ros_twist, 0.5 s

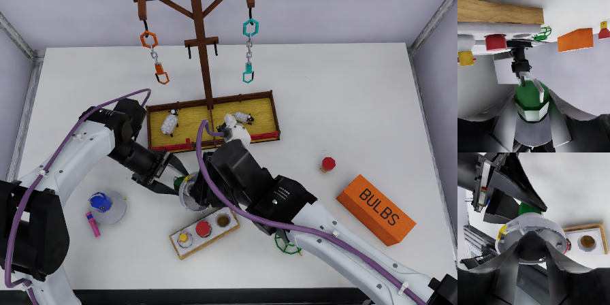R 270 34 184, 43 58 -70, 15 -80 -58, 32. L 295 79 127, -29 -68 -67, 87 -48 11, 36. Camera 68 -35 899, 37 2 -93, 0 -100 -2

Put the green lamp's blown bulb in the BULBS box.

right_twist: {linear: {x: -0.005, y: 0.002, z: 0.004}, angular: {x: -0.64, y: -0.86, z: 1.01}}
right_gripper: {position: 0.000}
left_twist: {linear: {x: 0.000, y: 0.001, z: 0.001}, angular: {x: -0.01, y: 0.00, z: 0.00}}
left_gripper: {position: 0.000}
